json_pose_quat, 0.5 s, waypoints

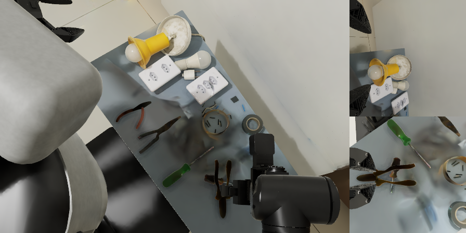R 313 -241 86, -7 19 -98, 76 -62 -17, 21. L 264 352 244, 78 -18 -59, -23 -97 0, 92. Camera 151 -201 971, 18 24 -95, 79 -61 0
{"right": {"position": [0.313, -0.241, 0.086], "rotation": [0.101, -0.901, -0.423, -0.010], "gripper": 0.021}, "left": {"position": [0.264, 0.352, 0.244], "rotation": [0.053, 0.887, -0.102, 0.447], "gripper": 0.092}}

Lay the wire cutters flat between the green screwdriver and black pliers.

{"right": {"position": [0.313, -0.241, 0.080], "rotation": [0.108, -0.900, -0.423, -0.008], "gripper": 0.055}}
